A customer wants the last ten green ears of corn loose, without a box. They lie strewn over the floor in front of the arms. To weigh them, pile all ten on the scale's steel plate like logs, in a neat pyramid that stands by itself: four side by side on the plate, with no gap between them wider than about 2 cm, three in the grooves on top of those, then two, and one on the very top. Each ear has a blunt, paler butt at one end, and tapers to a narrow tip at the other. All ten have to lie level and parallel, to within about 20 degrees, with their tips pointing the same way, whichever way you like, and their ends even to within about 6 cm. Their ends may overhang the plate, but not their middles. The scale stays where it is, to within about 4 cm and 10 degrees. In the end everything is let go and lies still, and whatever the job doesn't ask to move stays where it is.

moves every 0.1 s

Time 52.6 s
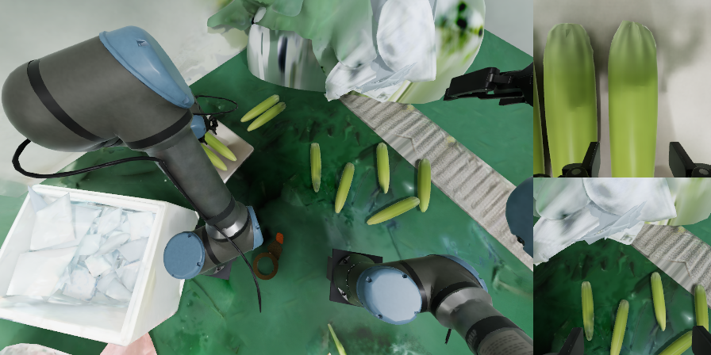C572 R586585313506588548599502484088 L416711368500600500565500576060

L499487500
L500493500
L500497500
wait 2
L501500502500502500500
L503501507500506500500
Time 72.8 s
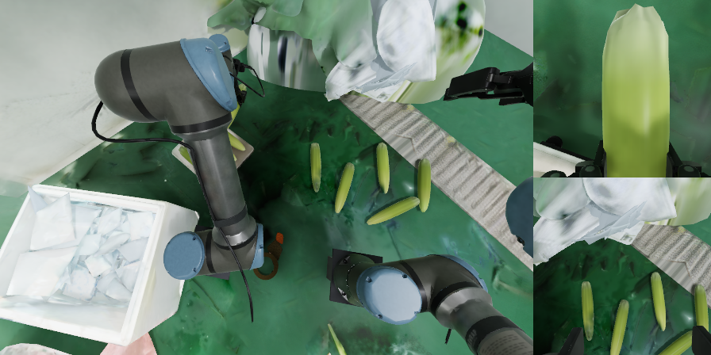C572 R586585313506588548599502484088 L444705408499600501596501472045

L474475460500479500490
L489489482500490500490
L498499495
L500502499
L500502499
L500502499
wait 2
L492502494500496500490
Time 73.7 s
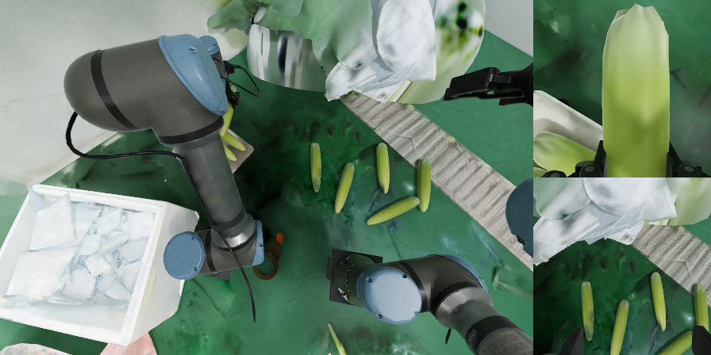C572 R586585313506588548599502484088 L439700401499600501599501485045

L471505478500485500490
L445508455501471500490
L426510433502458500490
L423511417502451500490
L431510408502448500490
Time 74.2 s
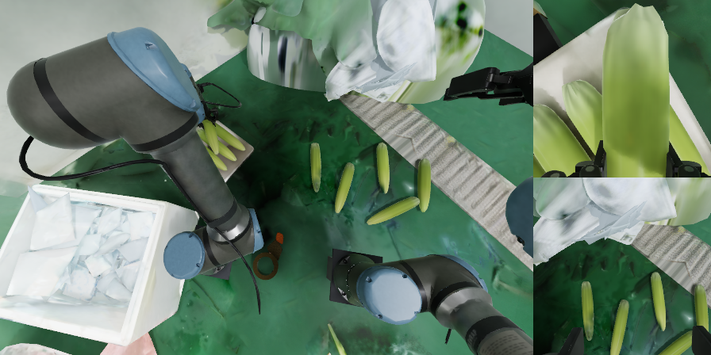C572 R586585313506588548599502484088 L413705375498600502592501539045

L447508411501452500490
L464506424501460500490
L480504450501474500490
L492501477501488500490
L498499495
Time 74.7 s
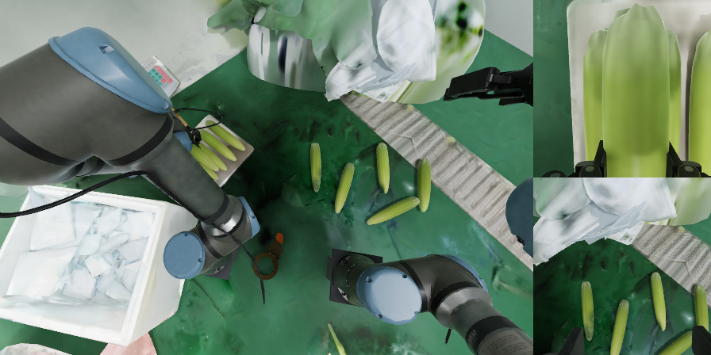C572 R586585313506588548599502484088 L400707350497600502565500576045

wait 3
L500506501
L500512500
L500516500
L500513499
L500510499
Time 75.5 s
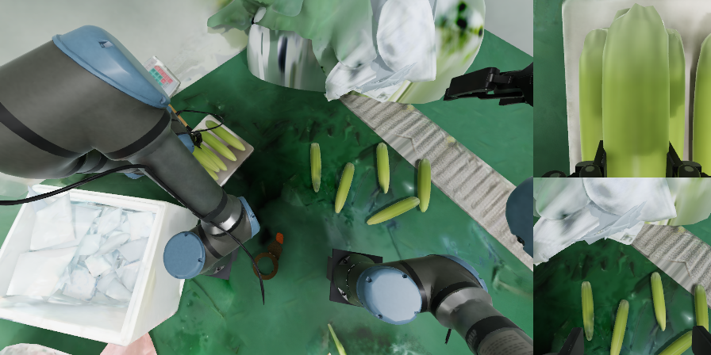C572 R586585313506588548599502484088 L400711350497600502565500576045

L500507499
L501505499
L501503500500500500514
L501502500500500500506
L501502499500500500506
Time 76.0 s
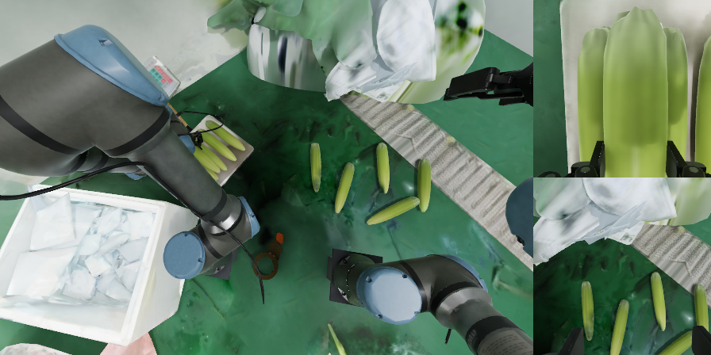C572 R586585313506588548599502484088 L400713351497600502565500576052

L501502499
L501496499
L500489500
L500483500
L500482501
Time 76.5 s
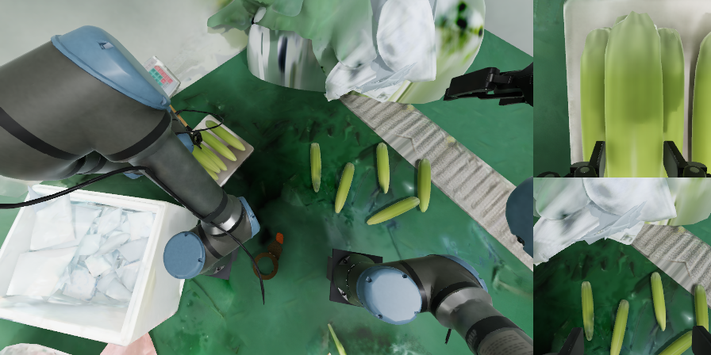C572 R586585313506588548599502484088 L400709350497600502565500576051

L500483500
L500483501
L499483500500500500521
L499483501500500500521
L500485500500500500521
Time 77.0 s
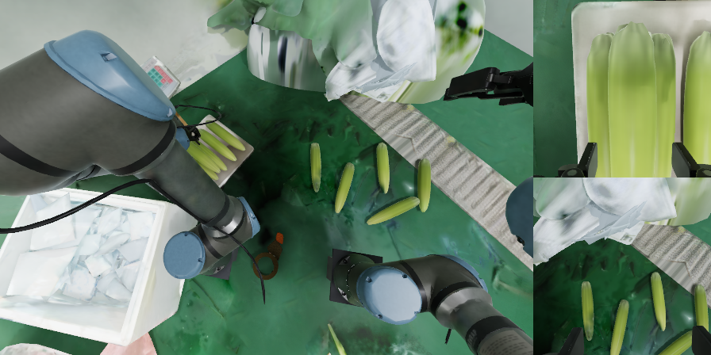C572 R586585313506588548599502484088 L400702350497600502565500576068

L500488501500500500508
L500493500
L499497501
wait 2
L504500503500501500500
L515503510500504500500
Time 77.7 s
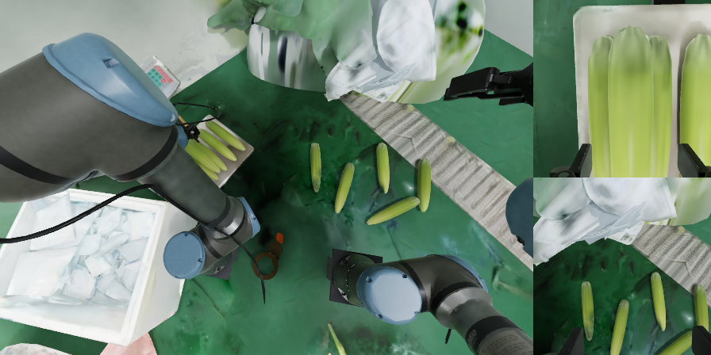C572 R586585313506588548599502484088 L401699351497600502565500576072

L532507522500508500500
L550512532500512499500
L569515539500515499500
L587519540500518499500
L605523538499520500500
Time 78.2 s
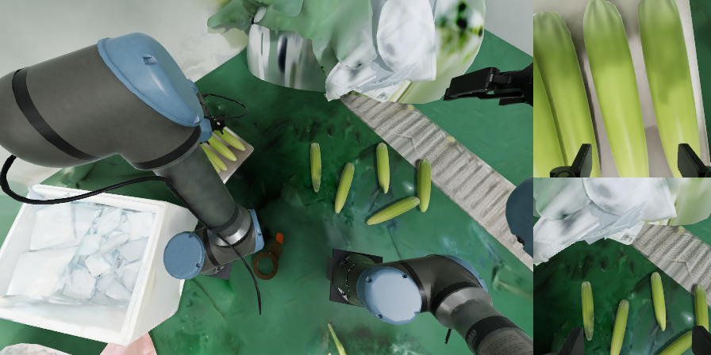C572 R586585313506588548599502484088 L429705365499600502580500560072

L619527531499522500500
L631530520499523500500
L639533505499524499500
L642534491499523499500
L638535477499522500500
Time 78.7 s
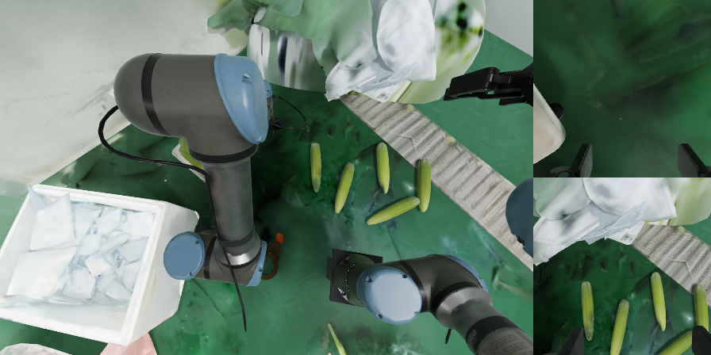C572 R586585313506588548599502484088 L495721368500600501597500524072

L631534465500521500500
L619533456500520500500
L602530452499518500500
L583526453499515500500
L560520461499511500500
